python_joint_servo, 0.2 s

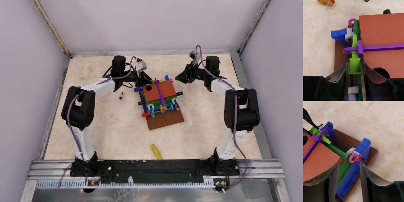R joints 4 106 66 12 -52 1, 452 -141 142, 50 82 -28, 72 -57 -39, 33. L joints -19 114 76 10 56 25, 432 13 135, 20 -94 -26, -98 -20 0, 18. Camera -159 -17 945, 49 3 -87, 0 -100 -3
right.servo_j([0.067, 1.846, 1.145, 0.214, -0.908, 0.019])
right.gripper.move(0.033)
left.servo_j([-0.337, 1.990, 1.319, 0.175, 0.975, 0.434])
left.gripper.move(0.018)

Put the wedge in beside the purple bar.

right.gripper.move(0.034)
left.servo_j([-0.346, 2.002, 1.339, 0.170, 0.971, 0.431])
left.gripper.move(0.033)
